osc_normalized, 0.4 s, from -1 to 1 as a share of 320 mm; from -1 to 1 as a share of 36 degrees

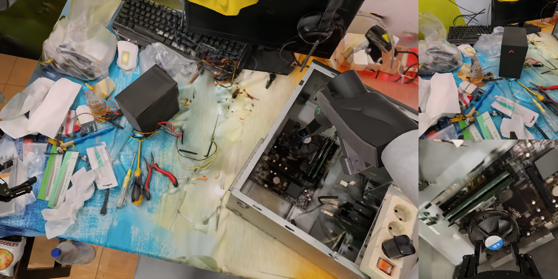R 527 -244 88, 7 5 -100, -53 85 1, 45. L 262 435 161, 76 -29 -58, -37 -93 -1, 70. Camera 163 -45 883, 35 7 -93, 20 -98 0

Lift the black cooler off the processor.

[0.001, -0.004, -0.015, 0.000, 0.000, 0.000, -0.25, 0.000, 0.000, 0.000, 0.000, 0.000, 0.000, -1.00]
